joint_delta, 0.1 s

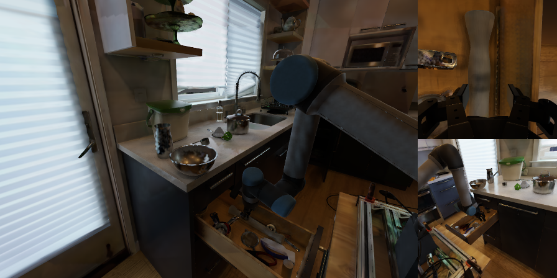R joints -186 -28 116 -189 -109 -9, 530 -5 -237, 14 -34 -93, 0 -94 34, 49. Camera 255 604 367, 62 -70 -34, -75 -66 1

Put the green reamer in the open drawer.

R498471498530501498501
